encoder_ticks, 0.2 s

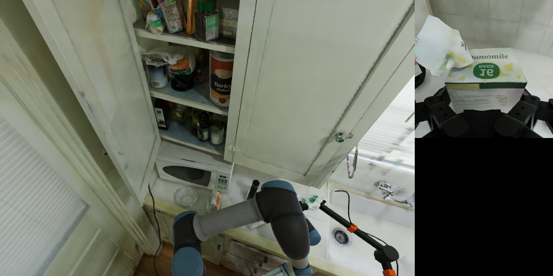R joints -287 -33 102 -149 -25 -101, 655 174 67, 19 89 -42, 98 -21 -1, 85. Camera -5 -200 1322, 25 60 -76, 93 -37 1
-1216,1672,3207,357,1759,900,85

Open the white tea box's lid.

-1224,1663,3211,377,1757,882,85
